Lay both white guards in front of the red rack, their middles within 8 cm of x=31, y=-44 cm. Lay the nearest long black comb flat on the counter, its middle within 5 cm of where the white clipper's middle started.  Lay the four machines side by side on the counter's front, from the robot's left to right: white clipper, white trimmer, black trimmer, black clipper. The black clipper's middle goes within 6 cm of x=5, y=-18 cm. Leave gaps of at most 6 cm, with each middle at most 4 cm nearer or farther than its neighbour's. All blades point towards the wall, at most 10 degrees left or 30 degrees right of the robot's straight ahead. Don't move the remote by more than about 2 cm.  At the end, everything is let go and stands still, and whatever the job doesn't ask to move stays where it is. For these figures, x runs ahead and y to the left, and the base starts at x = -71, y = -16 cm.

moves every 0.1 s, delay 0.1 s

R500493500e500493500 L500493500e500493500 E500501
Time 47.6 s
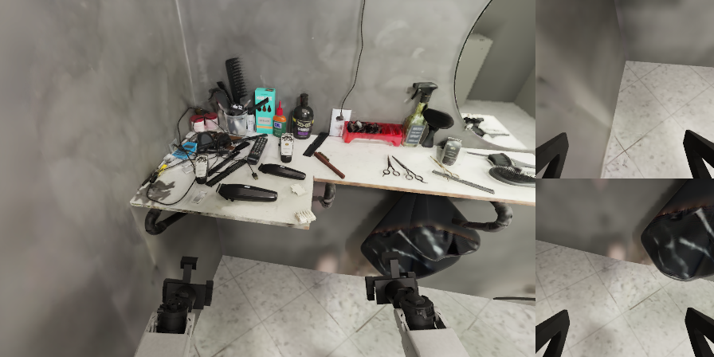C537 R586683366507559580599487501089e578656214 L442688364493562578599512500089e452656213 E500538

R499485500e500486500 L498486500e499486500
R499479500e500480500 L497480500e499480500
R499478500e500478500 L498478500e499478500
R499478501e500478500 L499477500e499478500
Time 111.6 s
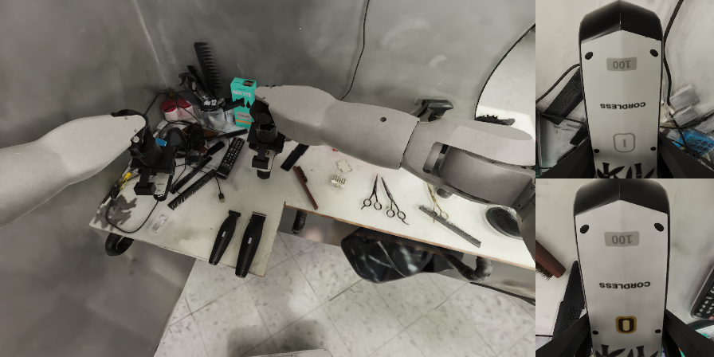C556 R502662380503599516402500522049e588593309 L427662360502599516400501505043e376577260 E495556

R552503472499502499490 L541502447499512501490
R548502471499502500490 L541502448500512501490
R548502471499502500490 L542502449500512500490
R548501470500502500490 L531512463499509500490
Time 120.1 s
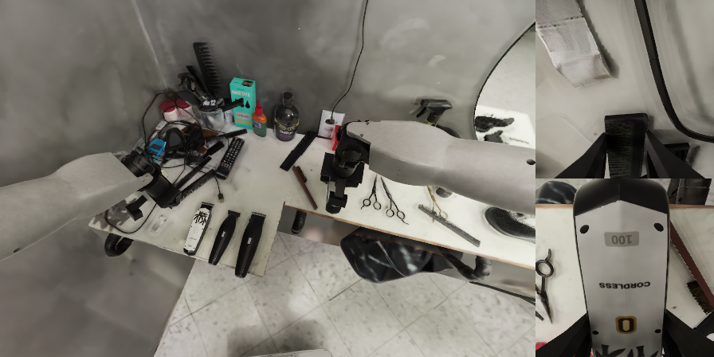C556 R548663353506599515404502528049e635591287 L426685352512598513428499569029e376583258 E495556

L502500498499500499494
L502500499500500499504
L502500498
L501500498
hold
L501497494498497501500
L502493489497495503500
L503491486496494503500
L501490488497494503500
L497492486499492503500
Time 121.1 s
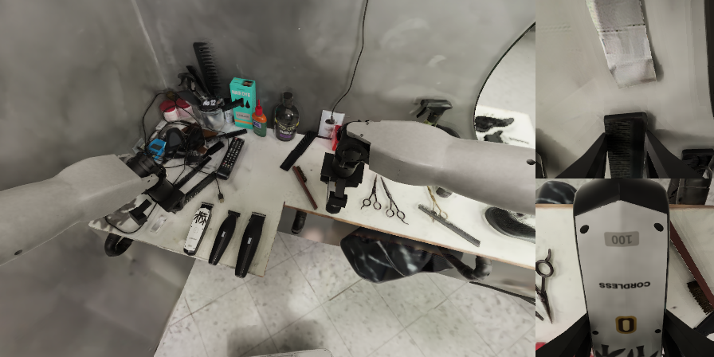C556 R548663353506599515404502528049e635591287 L430685346510599508423502564028e376584256 E495556

L496489485500490503500
L498488478502487501500
L499489470503486501500
L497495461501487500500
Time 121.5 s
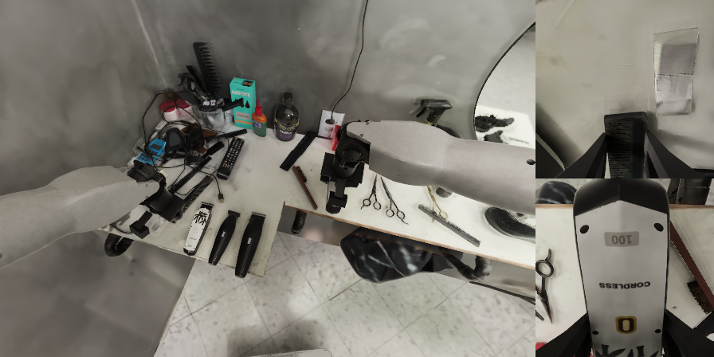C556 R548663353506599515404502528049e635591287 L431683338507599509414501550028e372580252 E495556

L494500457500489500500
L493499458500490501500
L494496461501491501500
L495491465502492501500e488495465
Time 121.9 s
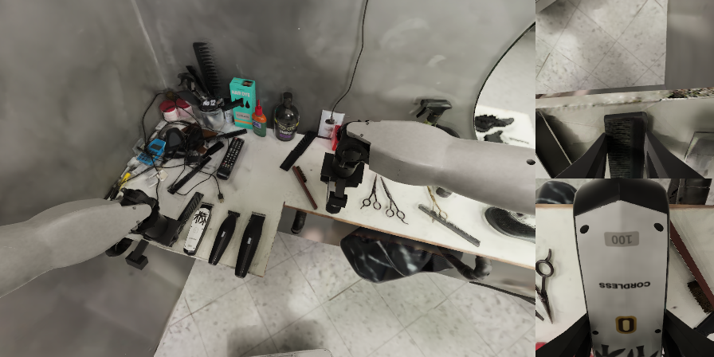C556 R548663353506599515404502528049e635591287 L430685319505599509407502536028e367581239 E495556

L494488467503493501500e489493464
L493478475505496500500
L493471481505499499500
L492476498504499500500
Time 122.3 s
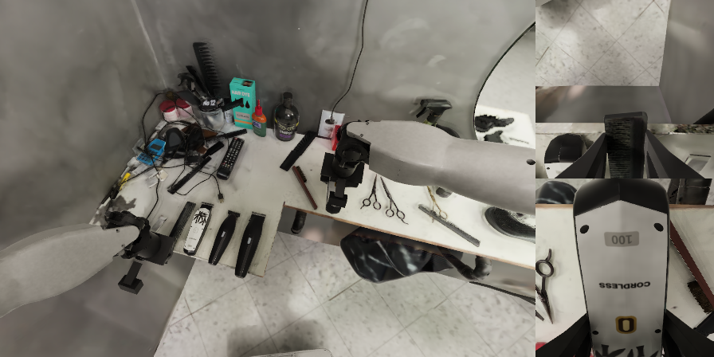C556 R548663353506599515404502528049e635591287 L430680307506599512404502529028e362578228 E495556

L494484508504499501500
L496492509503500502500
L498494507
L499494506
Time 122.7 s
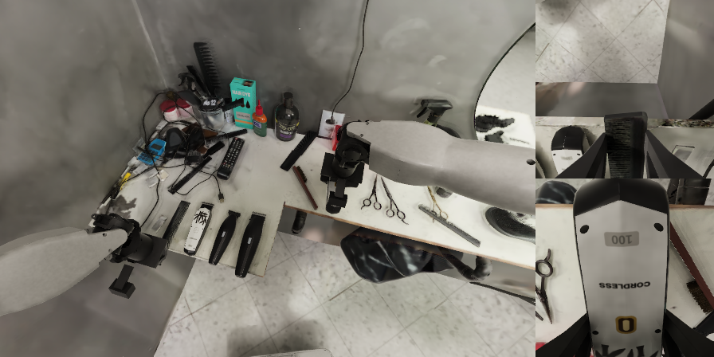C556 R548663353506599515404502528049e635591287 L428676306506599515404502528028e361575224 E495556

L499494506
L498495504
L498497503
L499498502
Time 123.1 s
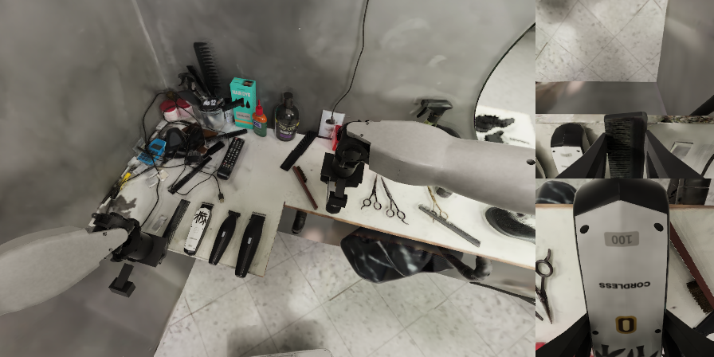C556 R548663353506599515404502528049e635591287 L428675307505599516404501528028e361575224 E495556

L499498501
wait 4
L509491509
L518483519
L534478534
L543479544500500499500
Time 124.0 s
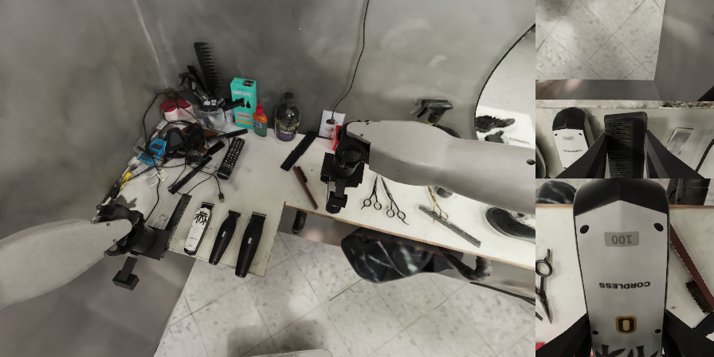C556 R548663353506599515404502528049e635591287 L431671312504599516404500527028e362576229 E495556

L548489549500499498500
L550497549
L549502549500498500500
L550503550e537513560
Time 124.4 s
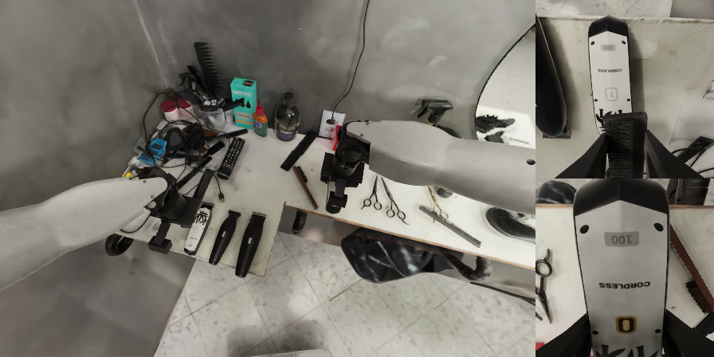C556 R548663353506599515404502528049e635591287 L448667329505599517403500525028e371583247 E495556

L554503553500498499500e542511562
L556500558501497499500e547509562
L558501560501497500500e553510561
L560501562500497500500e558509560
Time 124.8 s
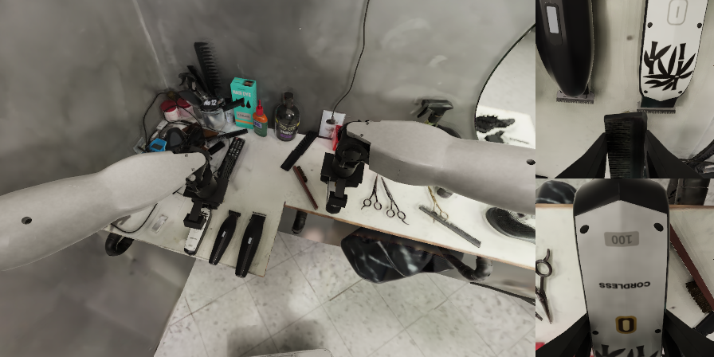C556 R548663353506599515404502528049e635591287 L463669345504599516403500522028e384587265 E495556

L563502563500497500500e564508559
L566502565500497499500e570507558
L561508559500497499500e569507551
L557513554e568508544
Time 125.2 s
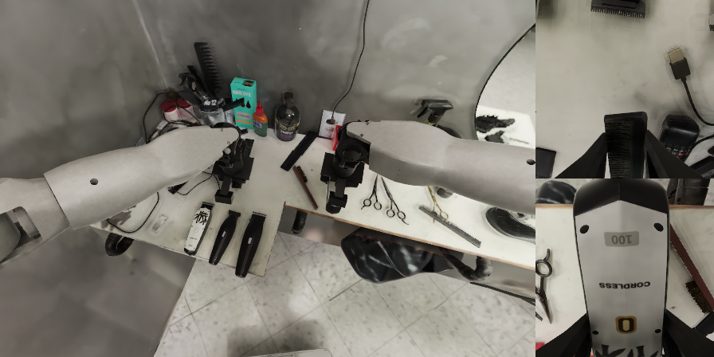C556 R548663353506599515404502528049e635591287 L478670362504599517402500519028e400590280 E495556

L542524538e555511530
L529533523e542515518
L514530509e525513507
L505524496
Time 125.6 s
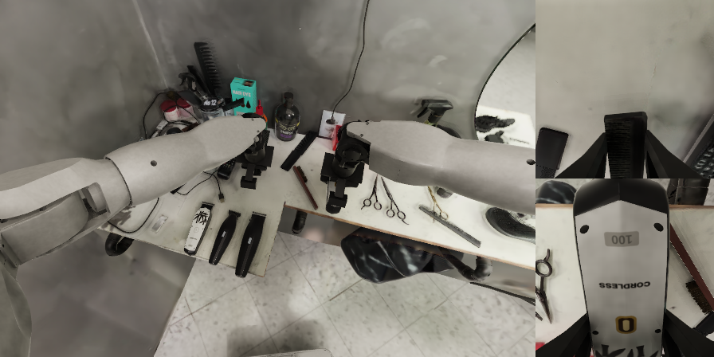C556 R548663353506599515404502529049e635591287 L492677375504598518402501518028e416593290 E495556

L497516497
L496511501
L499506501500499500517
L500501501500499500517
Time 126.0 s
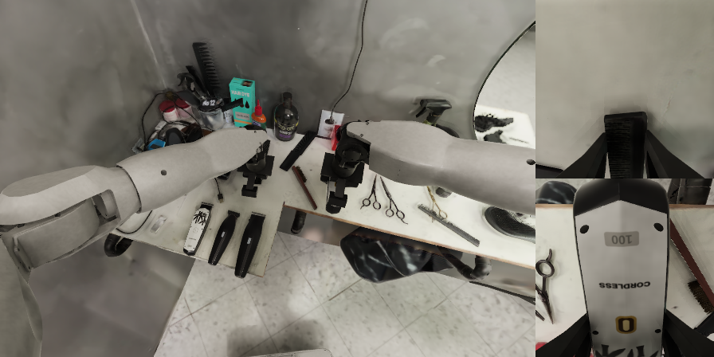C556 R548663353506599515404502528049e635591287 L491685374503599516402500518031e419596289 E495556

L502500499500499500511
hold
hold
hold
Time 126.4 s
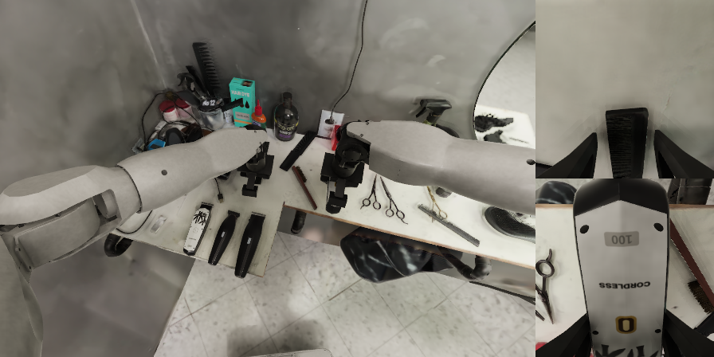C556 R548663353506599515404502528049e635591287 L491685374503598517401500517044e419596290 E495556

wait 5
L500483500
L500466500
L495449493
L483438490
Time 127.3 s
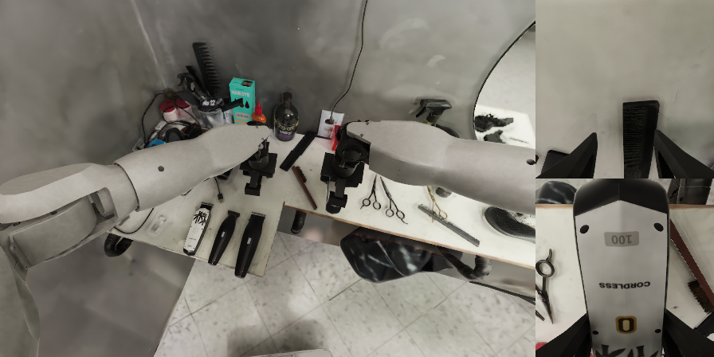C556 R548663353506599515404502529049e635591287 L493678372504599516401501517044e416594289 E495556

L465457472504498500500
L454479456505497500500
R484499498 L446496440504497501500e436492449
R469499497 L442502430503497501500e435494440
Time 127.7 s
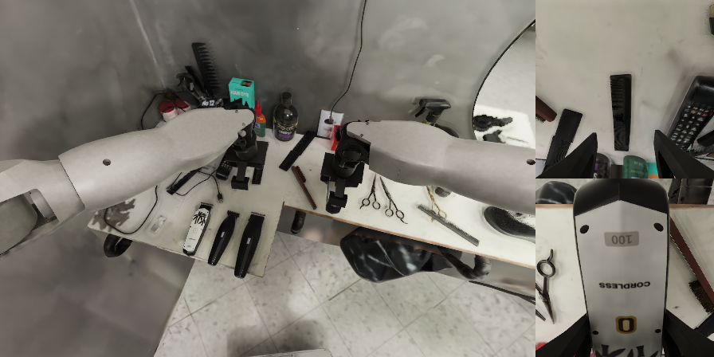C556 R548663353506599515404502529049e633591288 L485661364505598521401502515044e401587283 E495556

R445499494 L441497428505496501500e435492432
R431498491 L438494425506496500500e435489424
R425498489 L435493421506496500500e435486415
R426497489 L431493415506495500500e436482406
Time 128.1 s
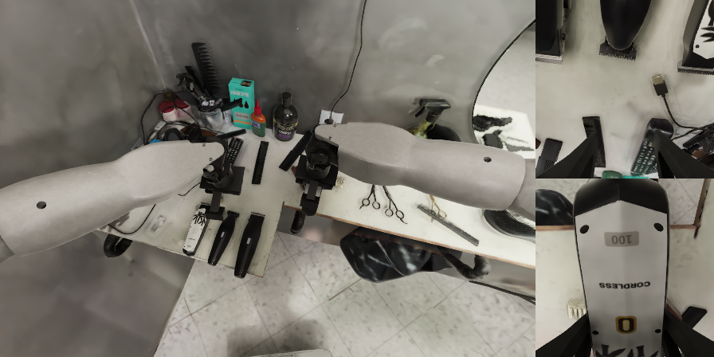C556 R528664351506599515405502530049e621596295 L470662346504597525401500513044e384586267 E495556

R428497488 L428492409506495500500e438476397
R428497488 L426492404507495500500e440469387
R427497485 L423490399507495500500e444461378
R425497482 L419489394508495500500e448451369
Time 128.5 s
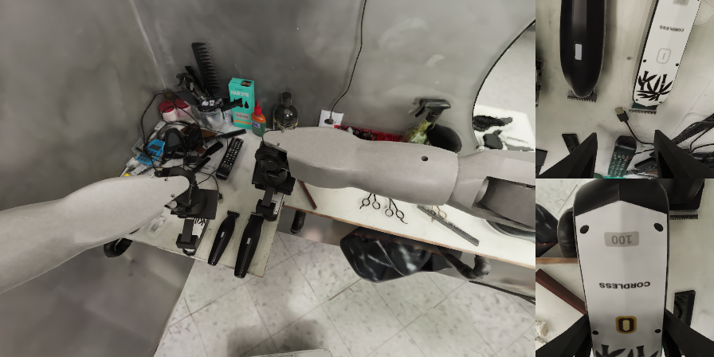C556 R502664347506599515404502529049e600600302 L456661329503596529400500510044e371582248 E495556

R424496480e436498513 L416488388508495500500e453440360
R423496478e433494512 L412487382508494500500e460428352
R422494478e431493508 L410485378509494500500e468416348
R420493479e428495503 L409484374509494501500e477405346
